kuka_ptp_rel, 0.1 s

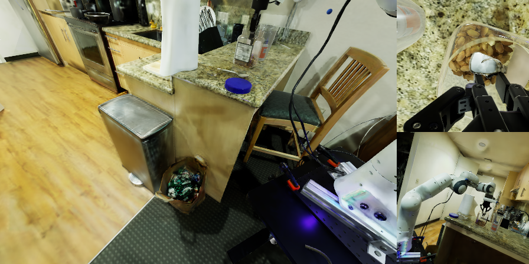R joints -16 41 23 -55 -16 95 -39, 744 -52 142, 3 -1 -100, -65 76 -3, 23. Camera 22 617 310, 65 -36 -67, -43 -90 7

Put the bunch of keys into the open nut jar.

PTP_REL {A1 -0.04, A2 0.06, A3 0.04, A4 0.11, A5 0.05, A6 -0.08, A7 -0.07}
GRIP(36.2)
